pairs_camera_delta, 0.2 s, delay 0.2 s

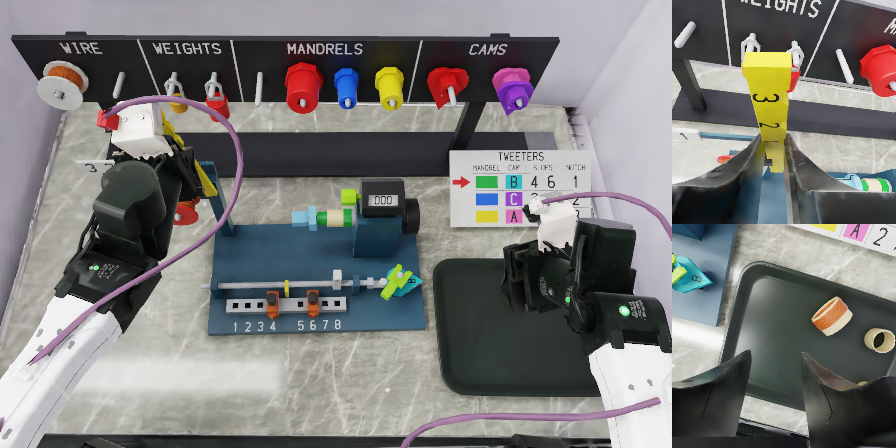R 283 87 819, -20 -20 96, 96 -25 15, 47. L -221 -104 757, -1 -80 60, 99 -10 -12, 18. Camera 951, 3 -46 -89

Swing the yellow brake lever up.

R: position x=+0 y=+0 z=+0 rotation rx=+0.0 ry=-0.1 rz=+0.0 grip=-1 | L: position x=+43 y=-1 z=+2 rotation rx=-0.7 ry=-22.8 rz=+10.5 grip=-18
